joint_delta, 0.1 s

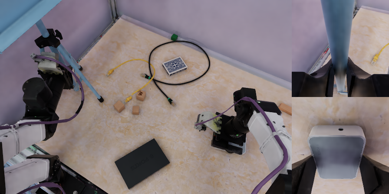R joints 23 130 105 -63 -6 -82, 411 -148 17, -4 13 -99, 97 25 -1, 70. L joints 28 67 13 51 3 0, 315 468 152, 90 44 -6, 44 -90 0, 18. Camera 65 -2 762, 41 24 -88, 50 -86 0

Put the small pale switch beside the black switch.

R500500500500500500460 L497514492525494495482
